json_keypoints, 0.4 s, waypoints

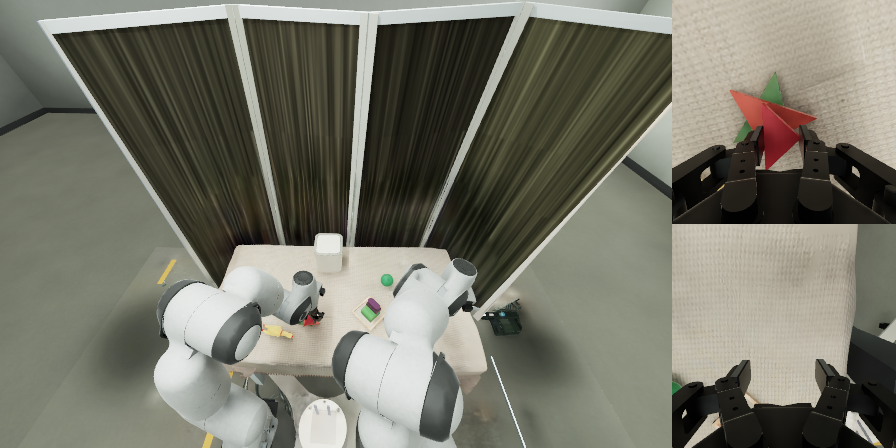R 325 -423 193, 0 1 -100, -100 3 0, 61. L 361 69 58, -1 0 -100, -33 -94 0, 32. Camera -110 -56 1147, 69 2 -72, 2 -100 0
{"right": {"points": [324.9, -423.7, 312.9, 365.4, -423.6, 192.9, 284.6, -421.5, 192.9]}, "left": {"points": [361.5, 69.1, 177.6, 352.2, 44.6, 57.6, 369.3, 93.9, 57.5]}}

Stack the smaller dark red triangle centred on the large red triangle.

{"right": {"points": [325.0, -423.5, 312.9, 365.4, -423.5, 192.9, 284.6, -421.4, 192.9]}, "left": {"points": [370.1, 69.0, 157.5, 367.8, 59.3, 37.5, 371.5, 78.9, 37.5]}}
